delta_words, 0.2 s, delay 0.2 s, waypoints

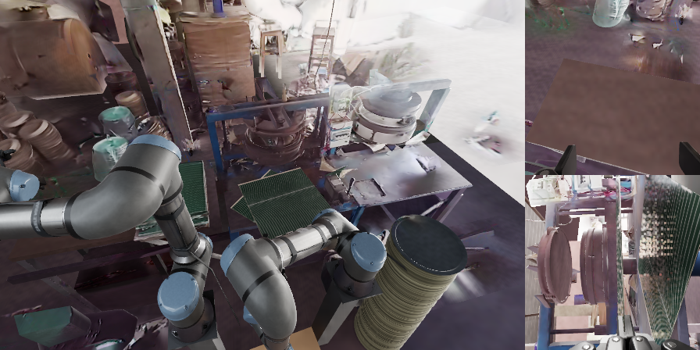R 14 924 584, 14 0 99, 0 100 0, 2. L -812 635 581, -27 82 51, 88 0 47, 88. Camera 1013, 0 69 72, 100 0 0

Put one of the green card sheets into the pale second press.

R right 46 up 136 away 38 cw 6 close 2 L left 1 down 1 tipaway 0
